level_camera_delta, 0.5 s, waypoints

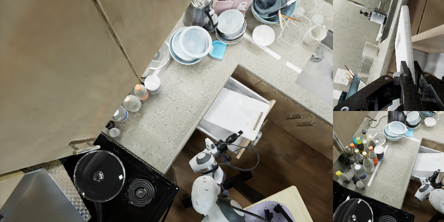R 425 1426 -14, 82 3 57, 15 95 -28, 9. Camera 1436, 0 100 8, 100 0 0

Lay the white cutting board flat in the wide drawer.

R484547544504512534492
